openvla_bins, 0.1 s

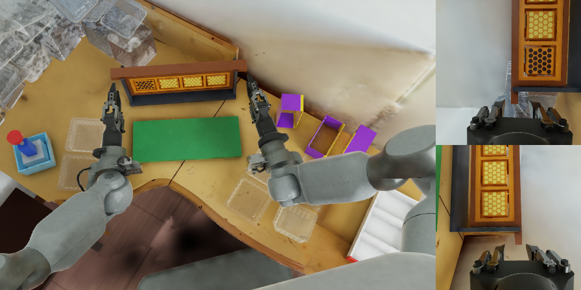R 84 -171 1101, -28 -89 37, 0 -38 -92, 39. L -273 -145 1088, -4 -93 37, 0 37 93, 42. Camera 1083, 0 -37 -93

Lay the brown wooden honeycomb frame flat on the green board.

127 125 128 129 128 128 87 127 124 128 129 128 128 116
